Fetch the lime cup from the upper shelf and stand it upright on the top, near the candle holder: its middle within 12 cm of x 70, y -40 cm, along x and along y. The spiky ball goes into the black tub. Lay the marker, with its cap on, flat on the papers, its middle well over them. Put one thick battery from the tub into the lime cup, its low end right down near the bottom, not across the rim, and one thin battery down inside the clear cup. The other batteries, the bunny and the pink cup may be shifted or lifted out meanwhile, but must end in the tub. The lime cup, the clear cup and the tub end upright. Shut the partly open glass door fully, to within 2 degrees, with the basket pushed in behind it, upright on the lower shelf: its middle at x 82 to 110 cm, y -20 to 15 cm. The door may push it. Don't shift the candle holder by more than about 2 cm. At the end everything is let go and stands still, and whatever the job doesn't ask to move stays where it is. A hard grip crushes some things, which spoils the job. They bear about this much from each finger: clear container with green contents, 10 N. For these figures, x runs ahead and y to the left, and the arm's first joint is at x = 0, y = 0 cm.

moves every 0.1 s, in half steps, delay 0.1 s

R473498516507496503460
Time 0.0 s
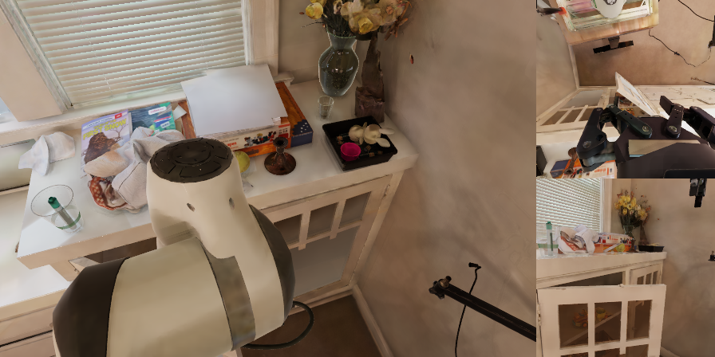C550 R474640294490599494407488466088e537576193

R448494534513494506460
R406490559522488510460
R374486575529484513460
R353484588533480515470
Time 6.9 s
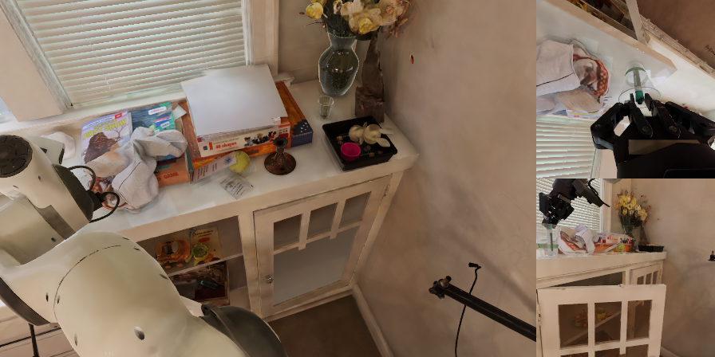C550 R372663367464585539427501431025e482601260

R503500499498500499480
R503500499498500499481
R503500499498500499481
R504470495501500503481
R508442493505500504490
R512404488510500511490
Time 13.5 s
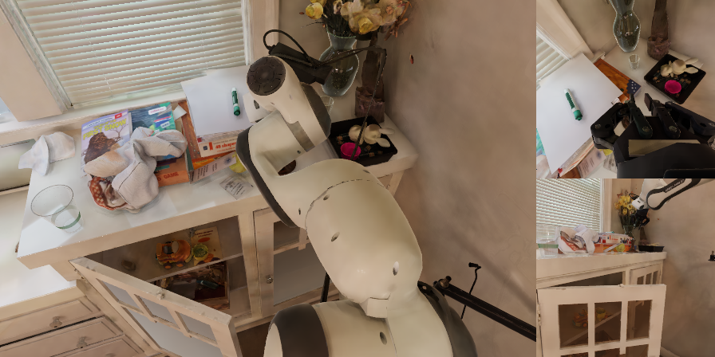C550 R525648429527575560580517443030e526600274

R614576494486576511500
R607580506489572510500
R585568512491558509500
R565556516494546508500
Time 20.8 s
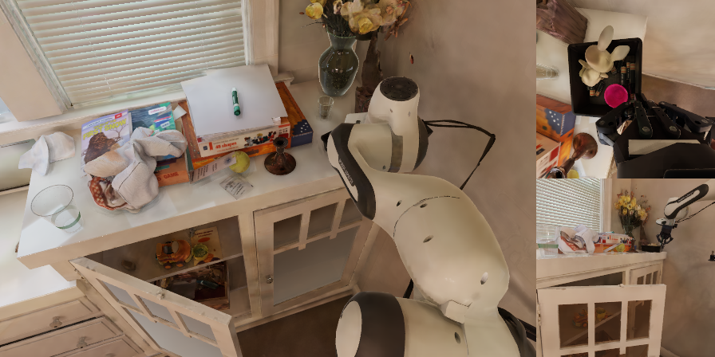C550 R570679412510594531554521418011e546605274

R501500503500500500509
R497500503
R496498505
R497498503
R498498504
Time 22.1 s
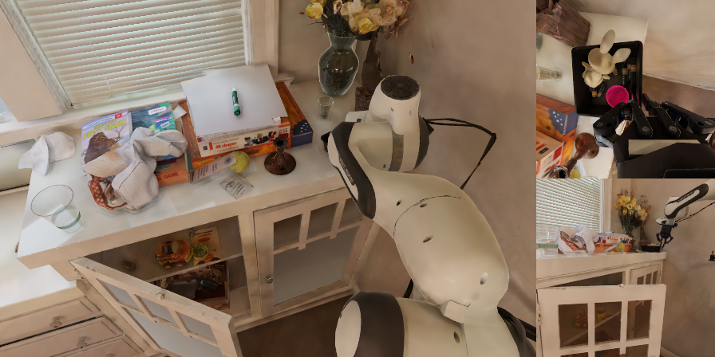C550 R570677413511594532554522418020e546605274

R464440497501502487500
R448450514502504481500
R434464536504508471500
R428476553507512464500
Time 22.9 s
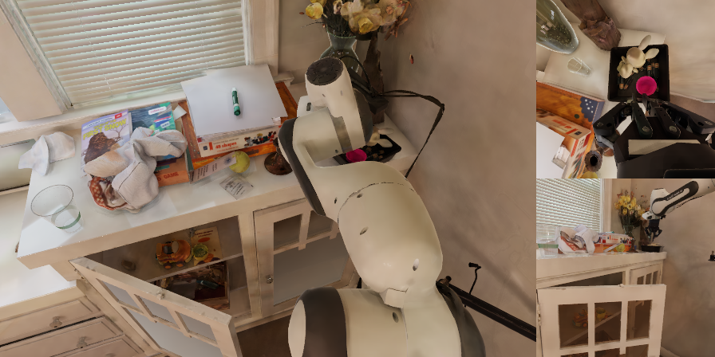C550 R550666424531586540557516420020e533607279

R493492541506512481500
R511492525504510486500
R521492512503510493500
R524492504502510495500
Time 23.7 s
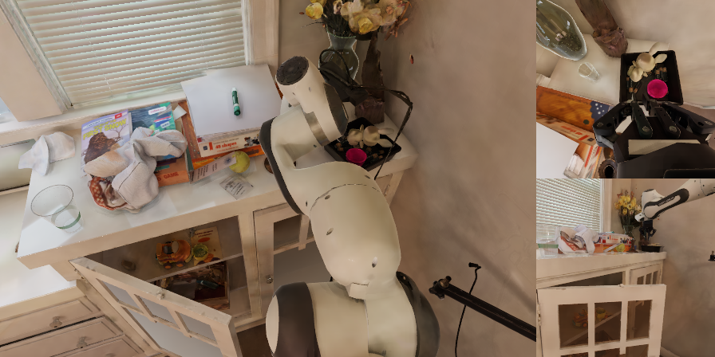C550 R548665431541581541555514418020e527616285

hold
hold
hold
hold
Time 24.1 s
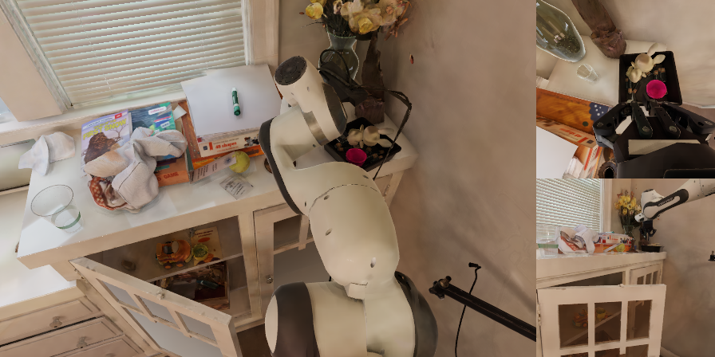C550 R548665431542581540554513417020e527617286

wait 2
R509518509502500501500
R519538517501500503500
R528556526503498503500
R534566533504498506500
R536564536506496507500
R537558534506496505500
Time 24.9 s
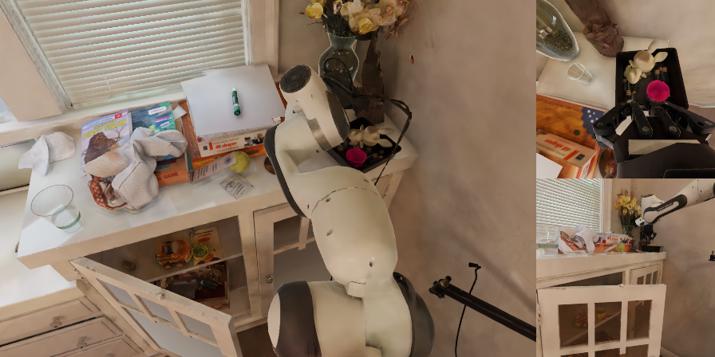C550 R553674433542582539553513416020e528622288

R533548530505496504500
R528542526505494502500
R516524523504494502500
R509512519504492502500
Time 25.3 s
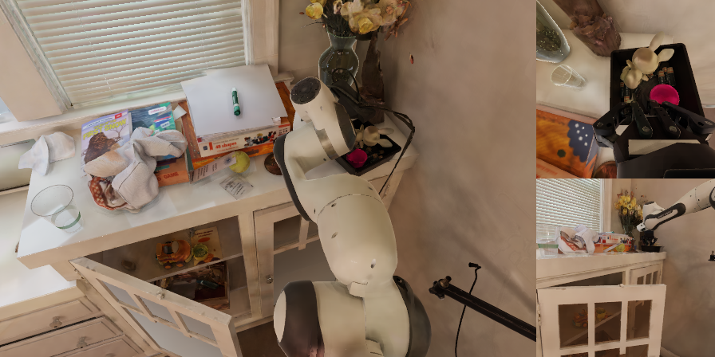C550 R557681435542582539552514415020e529628290

R504500515504492502500
R501496513504492502500
R501496512503492503500
R500498511503492503500
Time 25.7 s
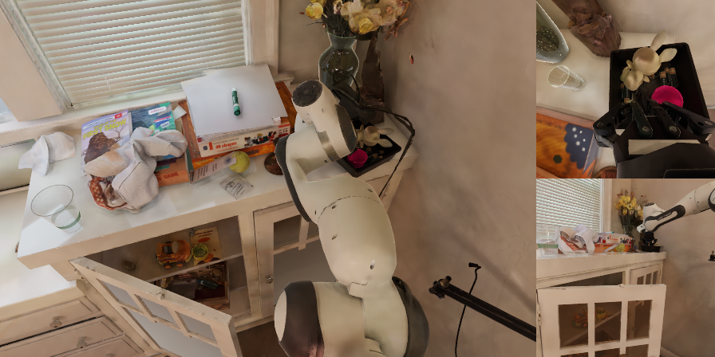C550 R558682436542581540552514416020e530629291

R500500509501494503500
R500504504
R497504503
R493504501
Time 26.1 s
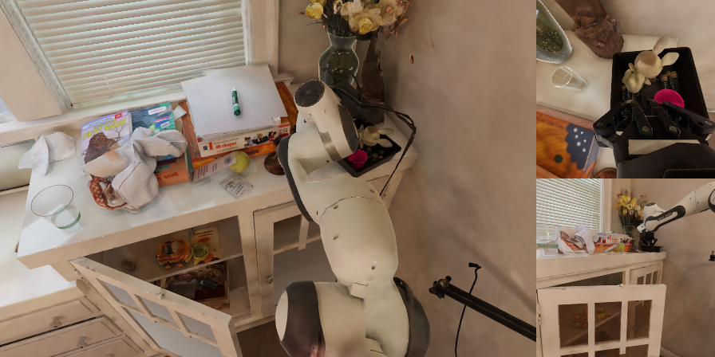C550 R559681437542581541554514417020e530630291

R494502499
hold
hold
hold
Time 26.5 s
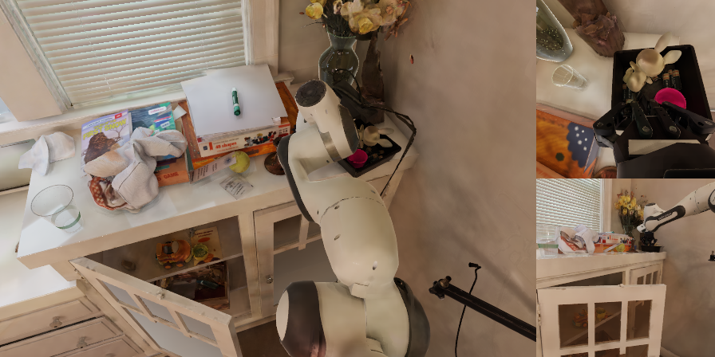C550 R558682437540582542554515418020e530630291

hold
R504504500
R506508501
R509514504
R509518504
R510520507
R510518507
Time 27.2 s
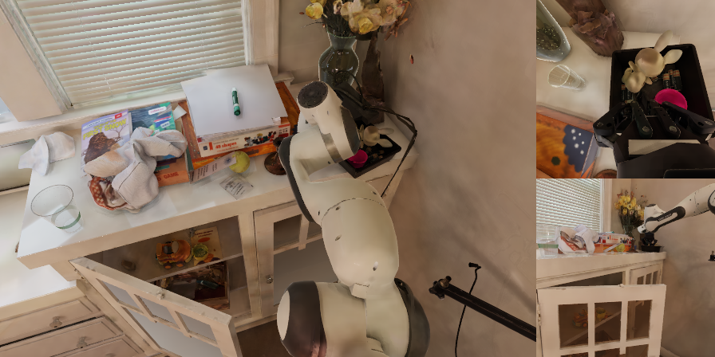C550 R559684437540582541554515417020e531632291

R506512507
R504506506
R501506503
R502506501
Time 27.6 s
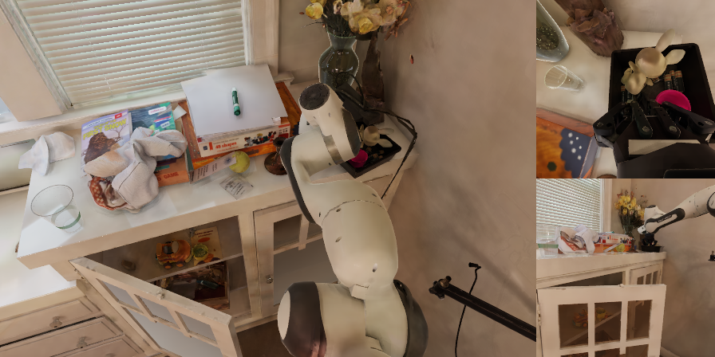C550 R560685438540582542554515418020e531633291

R502506501
R502506501
R500506500
R501506498
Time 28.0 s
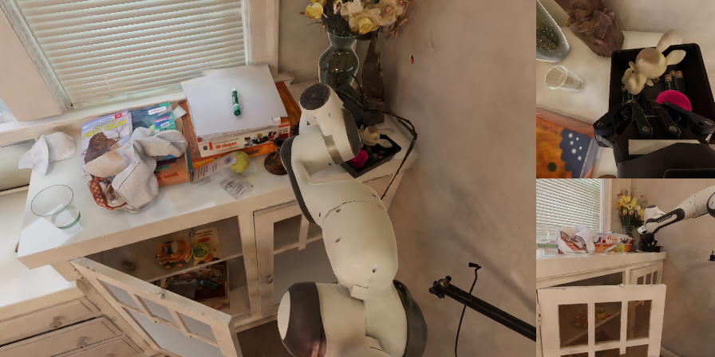C550 R560685438540582542555516418020e531634292

R501506498
R501506498
R501504498
R501504498
R501504498
R501504498
R496502494500502500494
R492500488500502500494
R486500483
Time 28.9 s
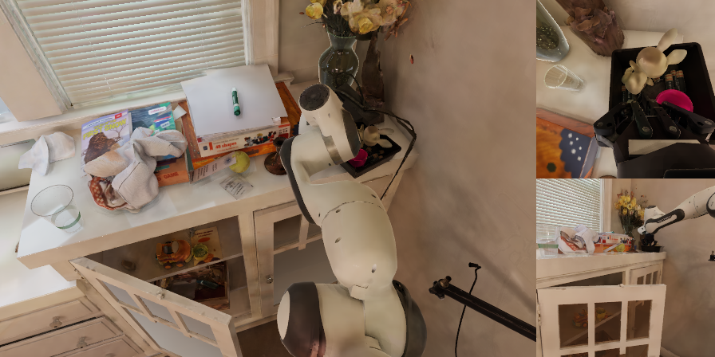C550 R559685438540582542555515418016e531634292

R481494478
R478494475
R476494474
R482494477
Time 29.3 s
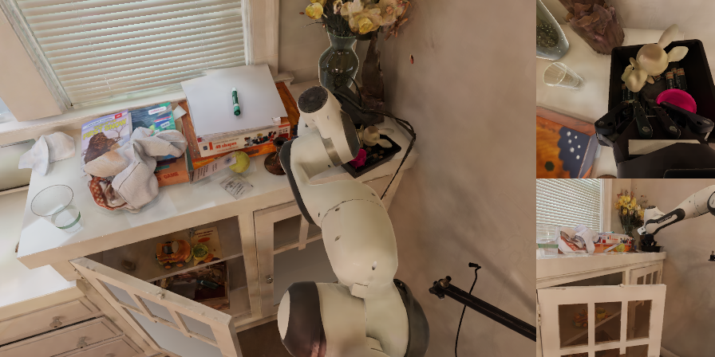C550 R559686437540582542555516418014e531632291

R487496481
R492500483
R493504486
R493504486
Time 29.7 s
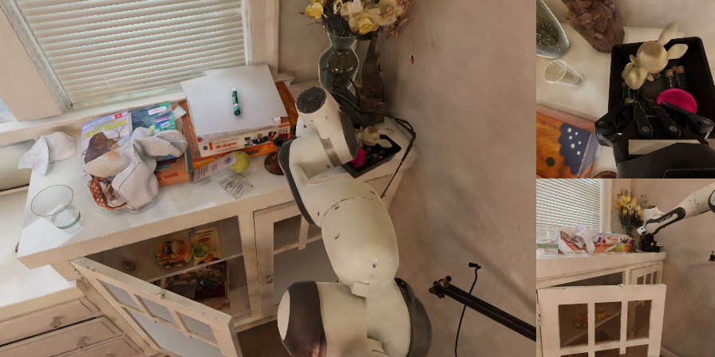C550 R558686437539582542555516418014e531630291

R493504486
R493504486
R493504486
R493504486
R493504486
R493504486
R493504486
R493504486500502500486
R494504484500502500486
R493504486500502500489
R493504486498502499491
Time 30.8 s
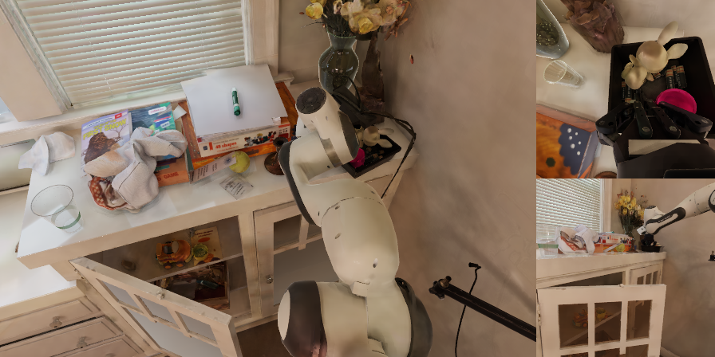C550 R558686437539582542554516418009e531629290

R493504486498502499491
R493504486498500499491
R495504487
R498504490
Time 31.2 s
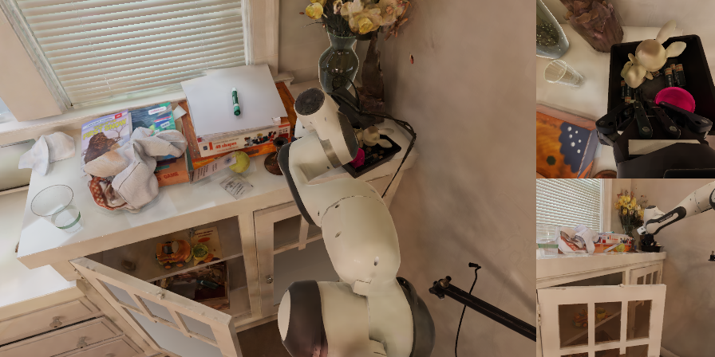C550 R557686436540581542554516417009e531627290

R501504494
R501504498
hold
hold
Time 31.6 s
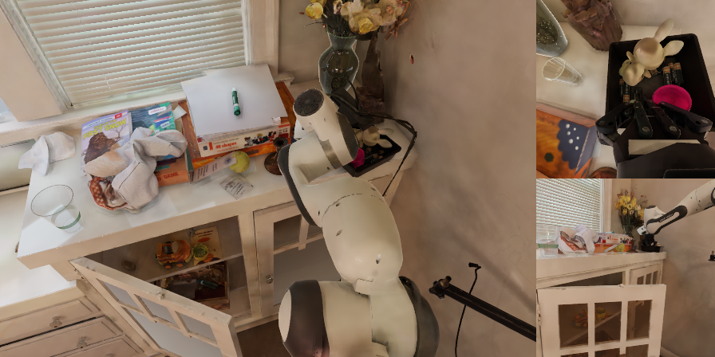C550 R557686435540582542554516417009e531625289

hold
R497482497
R493460492
R489422491
R490390489
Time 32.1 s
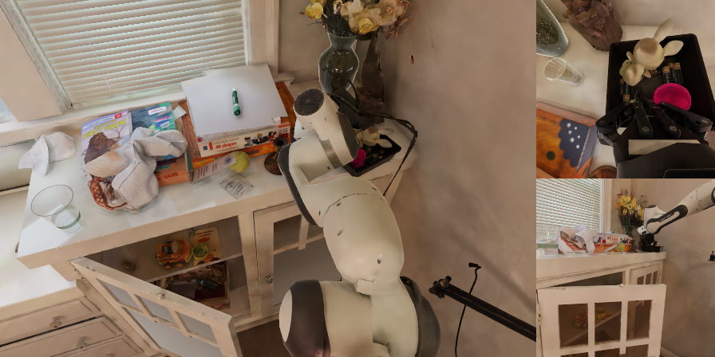C550 R556685435539582542554516418009e531624288

R470376474503504503491
R451378463505508509491
R415384440507514518491
R388390422510520526491
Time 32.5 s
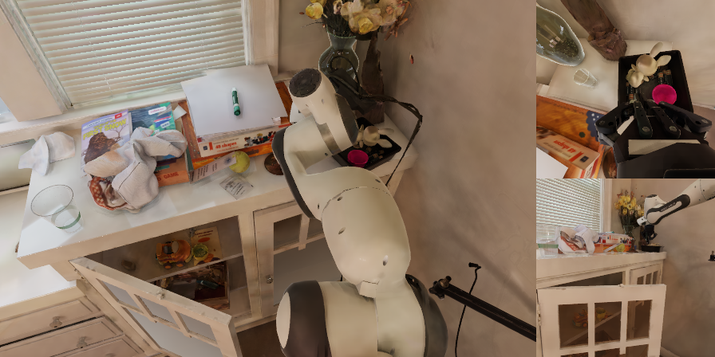C550 R550666433538580546552522417009e529614284

R360404411510526535491
R345418406511530540491
R332440410511534544491
R329458417511538549491
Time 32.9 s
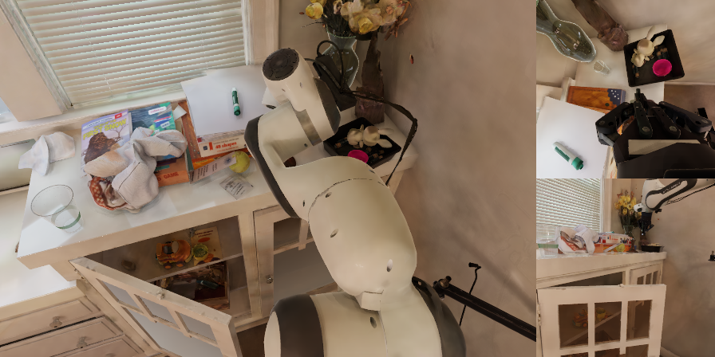C550 R526653423528583548535537414009e525600274

R328466425512540551491
R328468434514540552491
R326466442514540552491
R327464445514538552491
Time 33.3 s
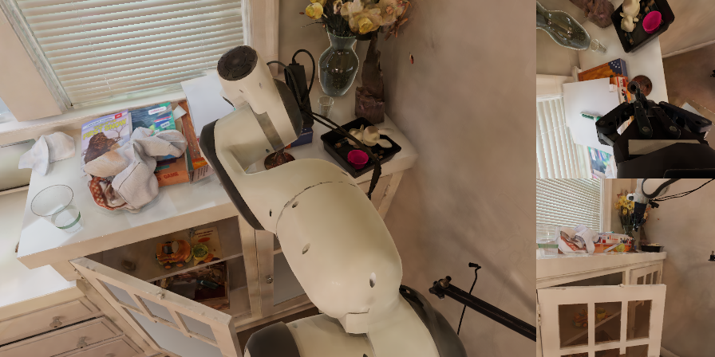C550 R498651412517586548507548412009e520592267

R327464445511540553491
R327466445509540554491
R329468441502540554491
R327472440499540552491
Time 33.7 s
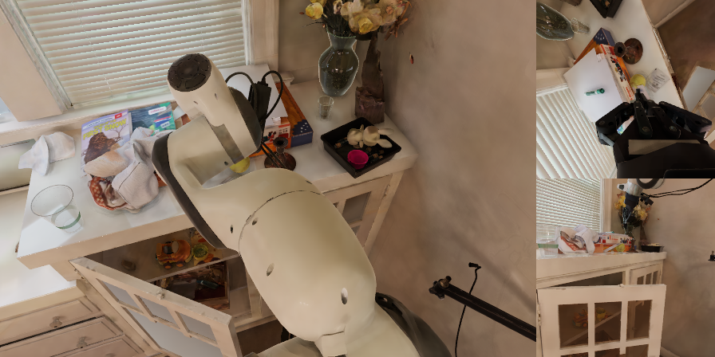C550 R469648402504587550477549416009e515589262

R327474440494540552491
R327476440492540553491
R327476440489540554491e454502490
R326476442487538553491e453504492
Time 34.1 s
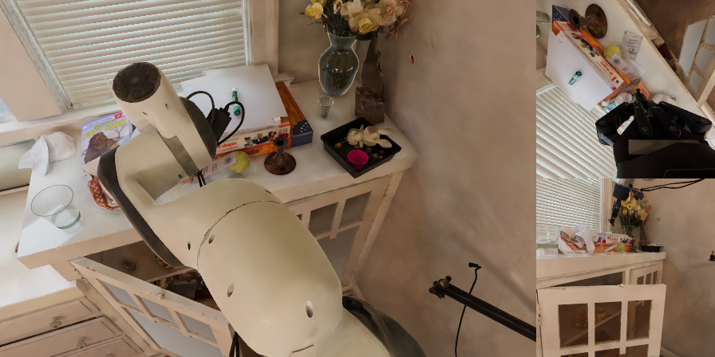C550 R442648391492588546449536422009e509587259

R327476445488538552491
R327476447489538550491
R328482454490532546491
R327490460490526542491
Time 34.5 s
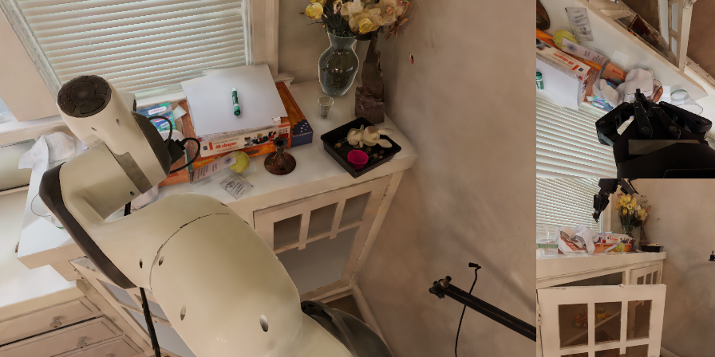C550 R418647380480588543431519430009e504588257

R329502470492514533491
R330508479494506528491
R334512489495498520491
R339514498498492514491
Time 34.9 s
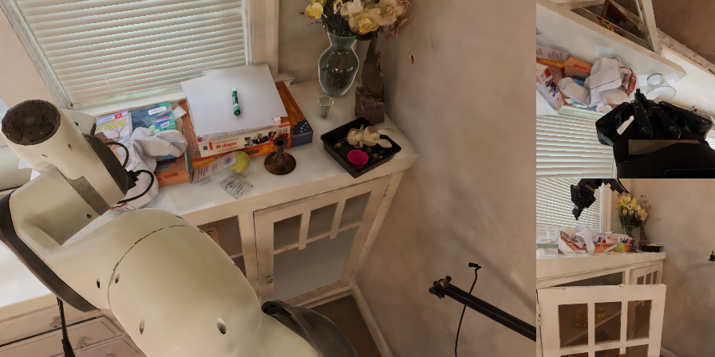C550 R391650368470587540424504435009e496591258

R364510511500492509491
R389508518502492505491
R430498528
R461492533
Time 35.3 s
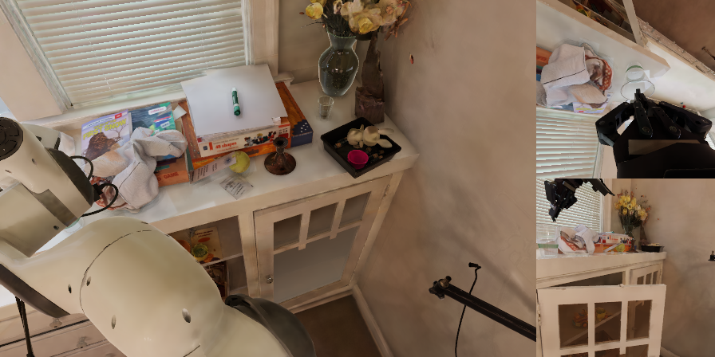C550 R375654364465586537427500431009e489597262

R483484534
R491482531
R493484525
R492486523
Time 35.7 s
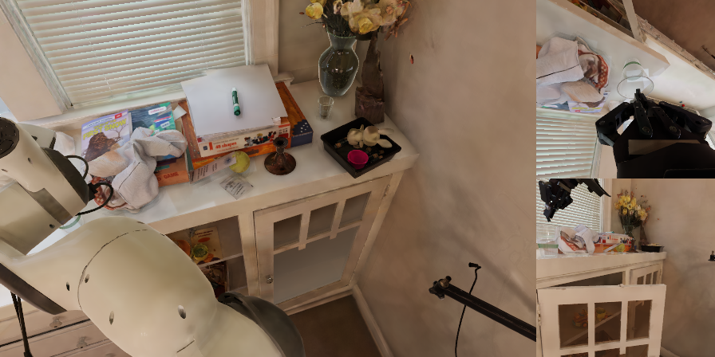C550 R373655366464586537428500431009e486601264

R489480524
R489472524505500502491
R493464521506500505491
R499464517505500504491
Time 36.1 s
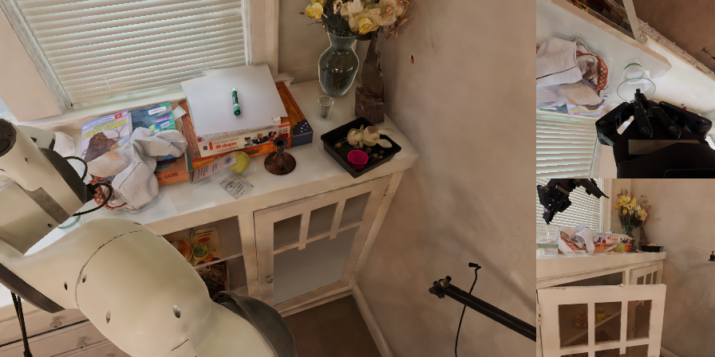C550 R371656367465586537427500431009e485603265

R502472510
R503484503
R501496498
R502502496
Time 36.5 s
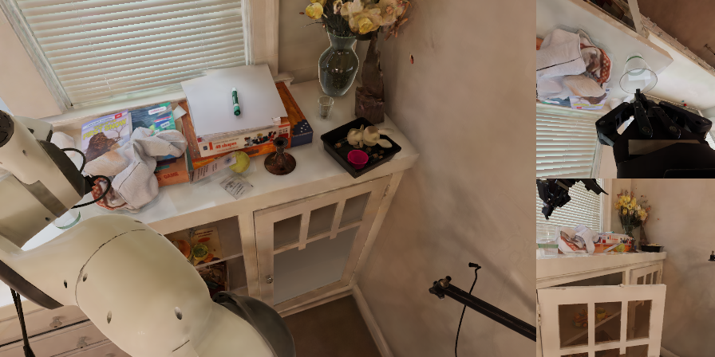C550 R371652369464585539427501431009e484603265

R502504496
R502504496
R502504496
R502502496
R502502496
R502502496
R502502496
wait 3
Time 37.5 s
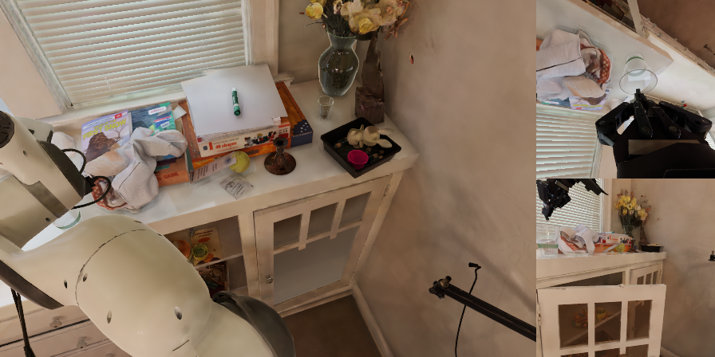C550 R371653369465585538427501431009e484603265

hold
hold
R498514499498500499491
R497530503497500497491
R494546504495500496491
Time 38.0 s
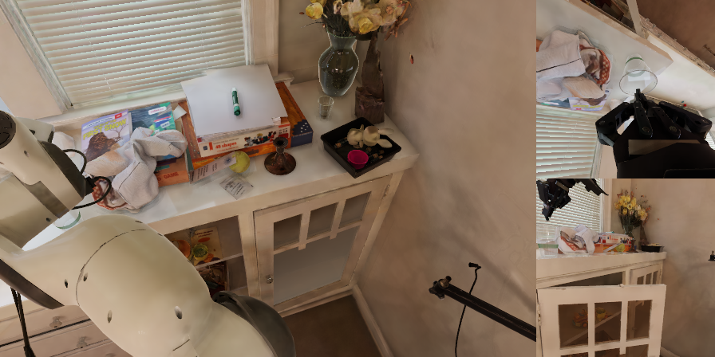C550 R372654368465586538427500431009e484604265

R490558509494500493491
R489564510493500492491
R485562513493500492491
R481556518494500493491
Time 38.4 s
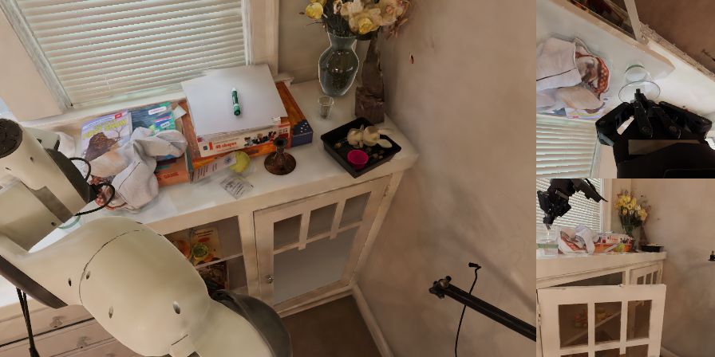C550 R372663368468588534428500431009e483607267

R480550520494500493491
R481534518498500495491
R484518517
R485506513
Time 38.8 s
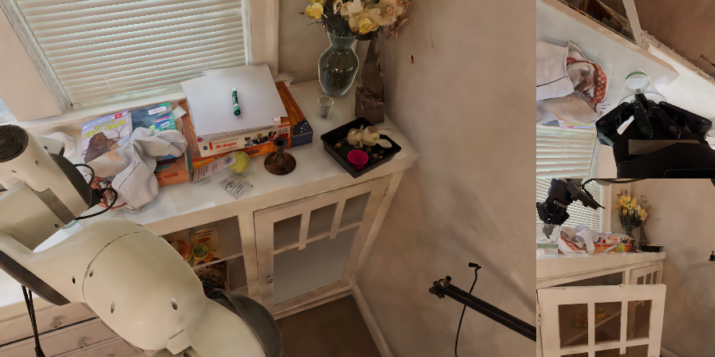C550 R371669369469590531428499431009e480611269

R490498513
R491498511
R491496511
R492494512
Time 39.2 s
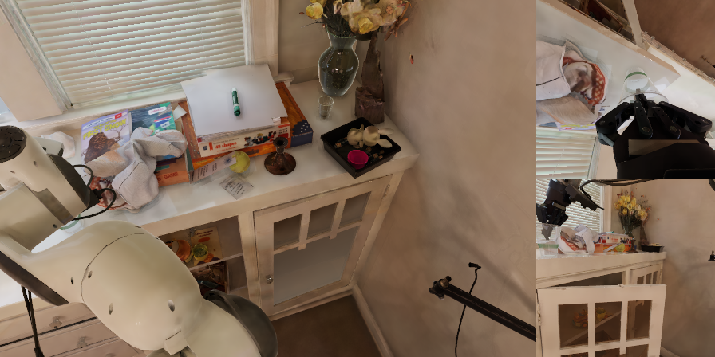C550 R370670369470590531428500431009e479613269

R497492512
R502492510
R504494506
R504498502
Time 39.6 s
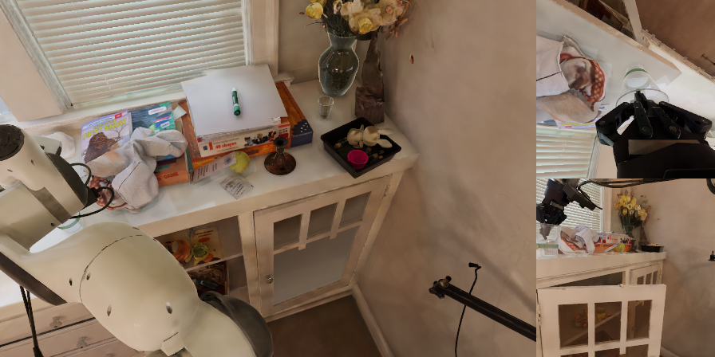C550 R369669370470590532428500431009e478615269

hold
hold
R501500498500502500514
hold
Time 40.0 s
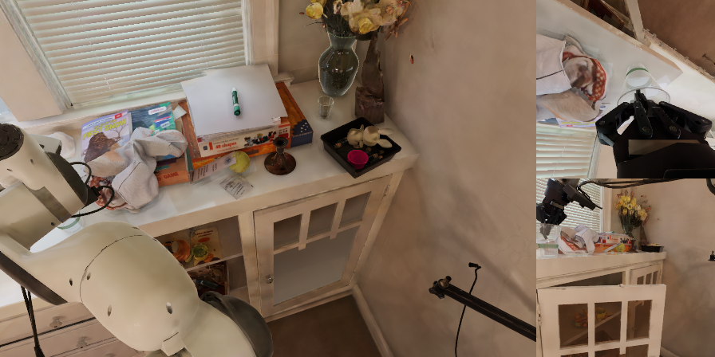C550 R369669371470590532428501431009e478615269

hold
R502500496498502499495
R502500496498502499490
R501500498498502499493
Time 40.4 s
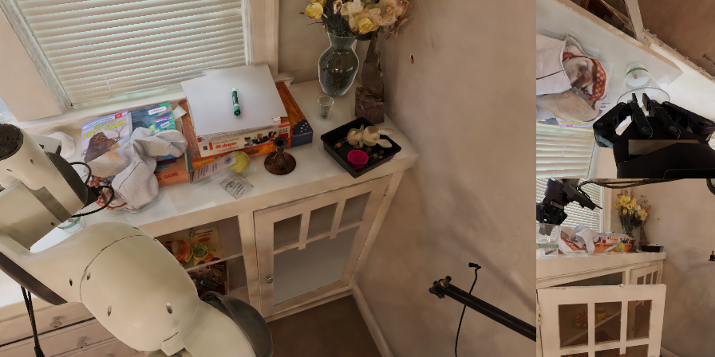C550 R369669371471590532428501431017e478615269

hold
hold
hold
hold
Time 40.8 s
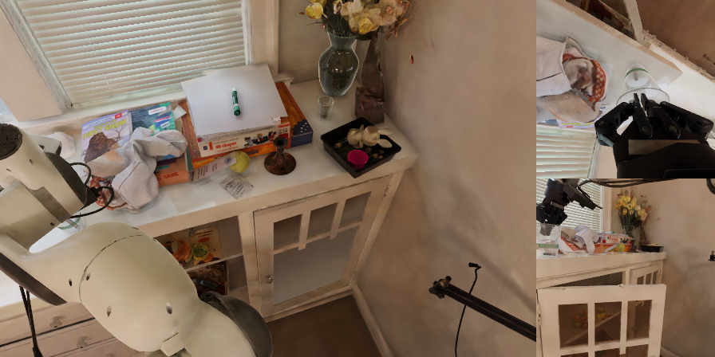C550 R369669370471590532427501431013e478615269

hold
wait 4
R502474496505500504500
R505444494507500508500
R512414488510500511500
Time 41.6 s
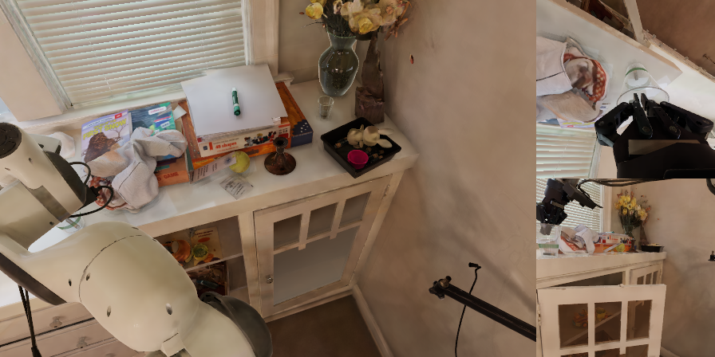C550 R369668371471590532427501432013e478614269

R520394480512498512500
R540406459509498509500
R558424438506498507500
R589456408501498503500
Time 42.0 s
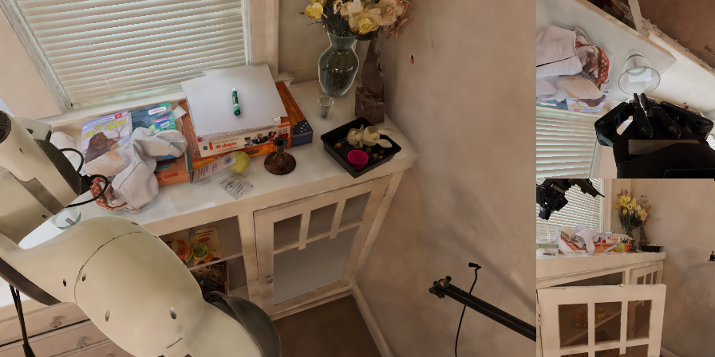C550 R370652370466586538427501432013e483605265

R616478383496498498500
R646516379491502496500
R668542384490504493500
R683576404491508491500
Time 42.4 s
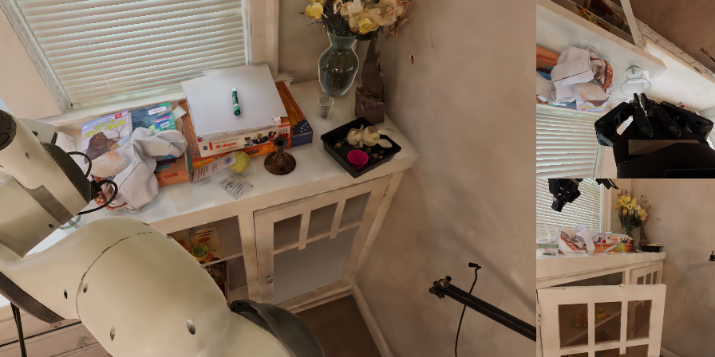C550 R384650359467587536426500432013e494591256

R688598422493510492500
R688610433492512494500
R685610440494512495500
R683606444494514495500
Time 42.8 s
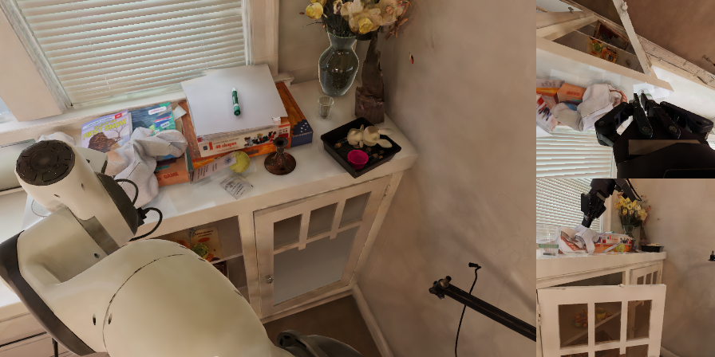C550 R404662353472590533423500437013e503582247

R679602447494514495500
R677598448495514496500
R674596449495514496500
R672594448495514496500
